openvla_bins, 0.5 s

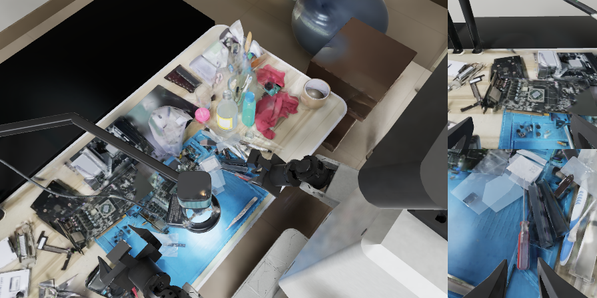R 85 81 955, -62 11 77, 36 -84 41, 28. L -244 218 755, -72 -42 56, 65 -68 33, 89. Camera 941, 0 -43 -90

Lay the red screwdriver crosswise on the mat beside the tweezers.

129 130 131 128 128 128 82 128 128 128 128 128 128 252
